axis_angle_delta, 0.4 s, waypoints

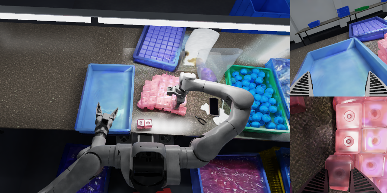R 443 -218 129, -1 0 -100, 99 -12 -1, 46. L 368 262 222, 93 0 -36, -12 -95 -30, 119. Camera -124 24 1289, 47 -1 -88, 2 -100 2

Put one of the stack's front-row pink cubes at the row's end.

right position: -4.1 1.1 0.1; rotation: 0.62 0.01 0.79 0.3; gripper: 3.4
